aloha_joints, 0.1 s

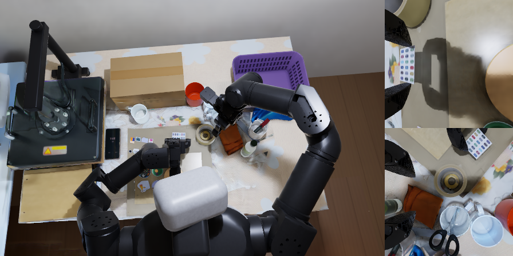R joints -117 -31 129 -97 -135 58 -23, 407 -165 173, 0 0 -100, 64 -77 0, 60. L joints -31 29 -58 -106 -82 -34 -76, 409 35 41, 44 -5 -90, 10 99 0, 63. Camera 77 -13 1296, 29 -2 -96, -9 -100 -1
[-0.541, 0.511, -1.009, -1.844, -1.437, -0.600, -1.335, 0.68, -2.045, -0.546, 2.257, -1.685, -2.358, 1.010, -0.404, 0.65]

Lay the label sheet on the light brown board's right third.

[-0.490, 0.501, -1.038, -1.912, -1.457, -0.571, -1.389, 0.57, -2.045, -0.546, 2.257, -1.685, -2.358, 1.010, -0.404, 0.65]
